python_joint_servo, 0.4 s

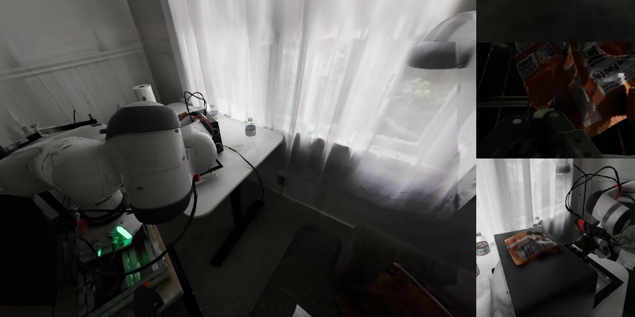R joints 108 -74 -109 -153 57 177 23, 370 278 122, 13 93 -34, 99 -14 -1, 46. Camera 154 -578 657, 42 66 -62, 81 -58 -7
arm.servo_j([1.880, -1.285, -1.894, -2.677, 1.000, 3.088, 0.402])
arm.gripper.move(0.046)

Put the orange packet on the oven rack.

arm.servo_j([1.885, -1.288, -1.896, -2.670, 1.011, 3.098, 0.386])
